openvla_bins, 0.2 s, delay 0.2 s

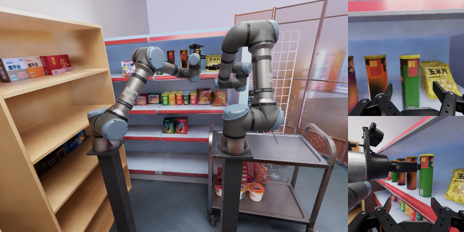R 277 -386 1356, -68 -23 70, 73 -30 61, 88. L 186 -491 1438, 18 -37 91, 98 0 -19, 87. Camera 237, -7 -93 -37

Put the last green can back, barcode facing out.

128 128 128 128 128 128 255 128 128 128 128 128 128 254
